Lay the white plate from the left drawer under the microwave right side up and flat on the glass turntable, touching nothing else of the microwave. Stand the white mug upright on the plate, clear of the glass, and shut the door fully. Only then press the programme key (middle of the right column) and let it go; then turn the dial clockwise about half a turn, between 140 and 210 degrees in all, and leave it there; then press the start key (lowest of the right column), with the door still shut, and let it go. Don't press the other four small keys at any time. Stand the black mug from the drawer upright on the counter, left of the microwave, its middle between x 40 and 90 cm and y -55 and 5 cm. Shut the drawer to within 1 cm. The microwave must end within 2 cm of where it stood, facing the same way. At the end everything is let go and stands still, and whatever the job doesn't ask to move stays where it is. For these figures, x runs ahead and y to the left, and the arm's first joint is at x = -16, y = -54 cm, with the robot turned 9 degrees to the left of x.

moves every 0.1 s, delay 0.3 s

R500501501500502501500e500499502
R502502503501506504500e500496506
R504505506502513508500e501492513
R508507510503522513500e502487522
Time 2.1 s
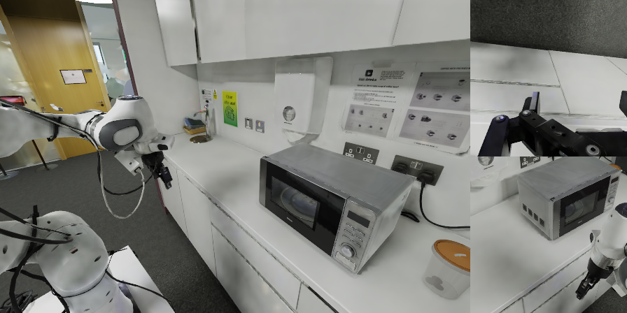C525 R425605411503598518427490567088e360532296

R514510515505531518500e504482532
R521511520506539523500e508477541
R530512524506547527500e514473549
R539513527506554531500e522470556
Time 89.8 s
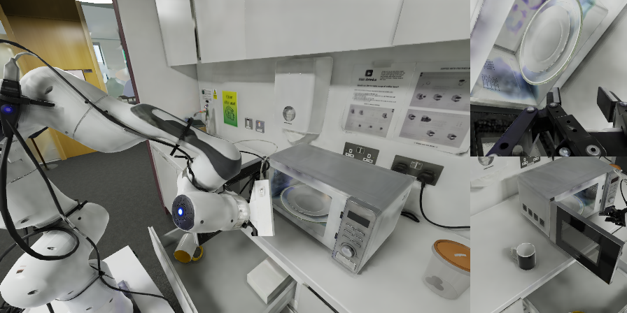C525 R525609376563552558504572431046e389515337

R486429499483484494500
R488430499483484494500
R489431499482484495500
R492452500488489498500
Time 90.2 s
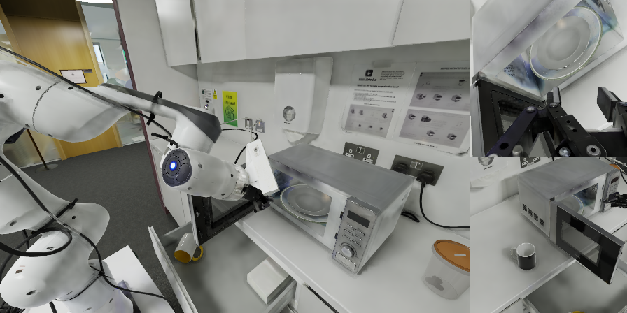C525 R522588375559557557524555420046e374517335

R494472501494494501500
R496491502498498503500
R497500503499499504500
R497501503500499504500
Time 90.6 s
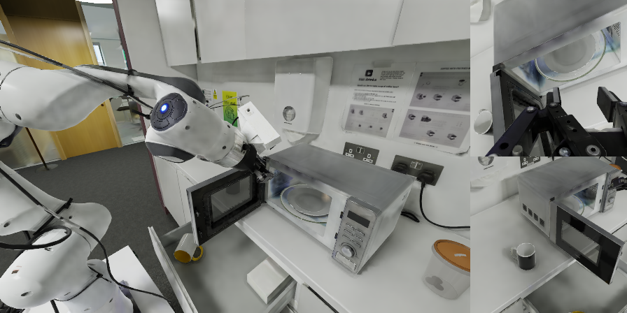C525 R520569373557562555540538416046e367519336

R497500503500499504500
R499499502500500503500
R500498501
R501498501
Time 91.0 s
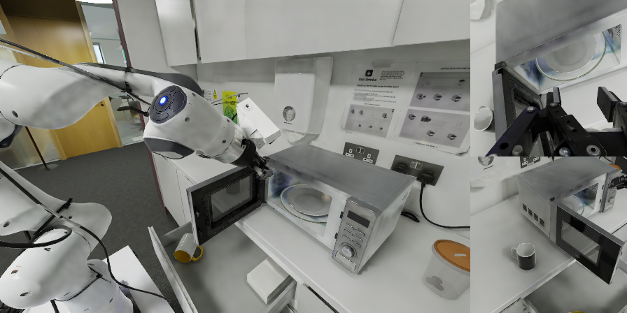C525 R519569374555563555541537416046e366519336

R501499501
hold
hold
hold
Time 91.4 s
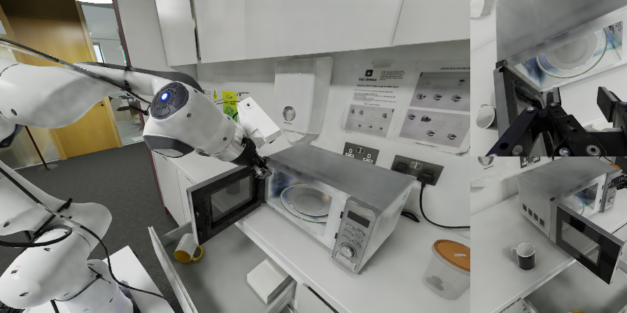C525 R519568374554564555540538416046e366519337

hold
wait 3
R495500503497493497540
R489500506494486495540
R484500509491479492539
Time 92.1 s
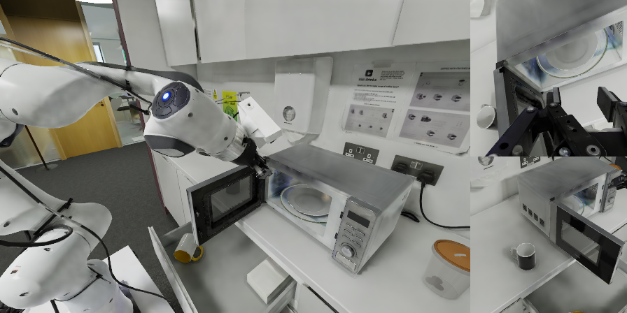C525 R519568374554564555540538416046e366519337

R482499510490476491530
R480498511490475490522
R478497512490474489513
R477497513490474489500
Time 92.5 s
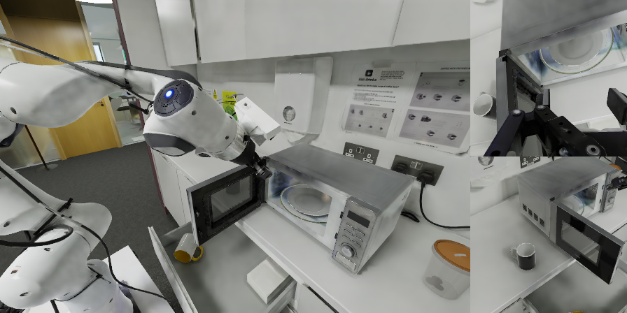C525 R516569376548566557553529421075e366519336

R477497512490474489500
R476497512490473489500
R476497512490473489500
R476497512490473489500
